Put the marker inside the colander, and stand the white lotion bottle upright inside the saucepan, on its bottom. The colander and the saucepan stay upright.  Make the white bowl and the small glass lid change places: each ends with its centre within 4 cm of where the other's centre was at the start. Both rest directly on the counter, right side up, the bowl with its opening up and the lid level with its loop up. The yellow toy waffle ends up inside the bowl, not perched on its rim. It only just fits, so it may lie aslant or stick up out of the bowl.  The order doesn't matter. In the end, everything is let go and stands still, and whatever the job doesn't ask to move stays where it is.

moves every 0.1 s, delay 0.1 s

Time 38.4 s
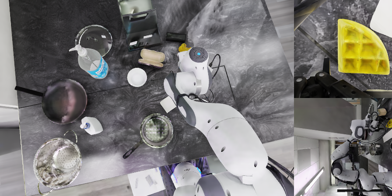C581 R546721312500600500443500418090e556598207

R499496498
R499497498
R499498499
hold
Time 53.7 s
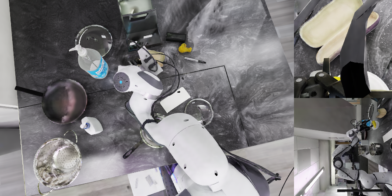C581 R501705324526587542559520422090e544599207

R538506515491513505500
R539508516491514506500
R535509516491513506500
R536510517491514506500
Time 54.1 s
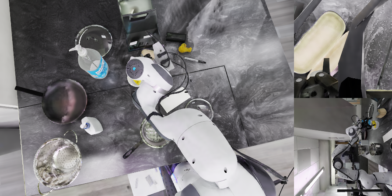C581 R513706326527591533546518413090e546599208

R537510518491514506500
R534510517492513506500
R536510518492513507500
R537511519492513508500
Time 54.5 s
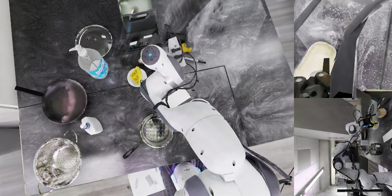C581 R526707329526594524531515406090e549601211

R535510518492513508500
R536510519492513508500
R537511519492513509500
R534511519493512509500
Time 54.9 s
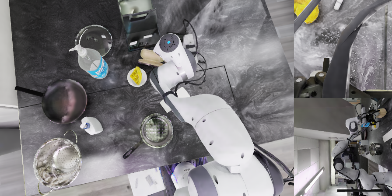C581 R539708333522596515516512402090e553602215

R536511519493512509500
R537512519494513510500
R534511519494512509500
R536513519494512510500
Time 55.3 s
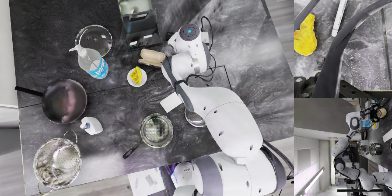C581 R552709336516598509500509400090e557605219

R535514520494512510500
R532515519495511510500
R523513517496508508500
R516515515496506507500
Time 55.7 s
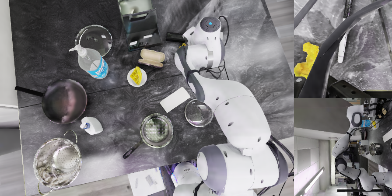C581 R564711340509599504486506401090e561608223

R511516513496504507500
R508517512497503506500
R508517511497503506500
R507516510497502505500
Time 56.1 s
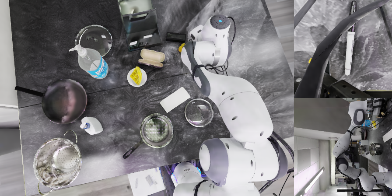C581 R569714342505600503479504402090e564611226

R506514509497501505500
R505512509497501504500
R504512508498501504500
R504511508498501504500
